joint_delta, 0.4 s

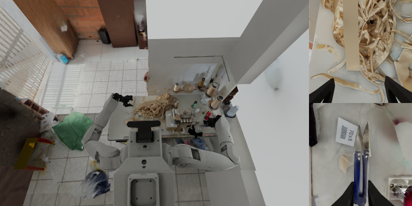R joints 17 -65 3 74 9 24 69, 359 -639 42, -1 32 -95, 100 4 1, 18. L joints 30 41 -37 -83 1 14 72, 608 165 168, 3 -66 -75, -100 1 -5, 67. Camera -99 -43 1526, 45 -2 -89, -5 -100 0

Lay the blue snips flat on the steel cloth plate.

R608472423556452464491496 L500500500500500500500502
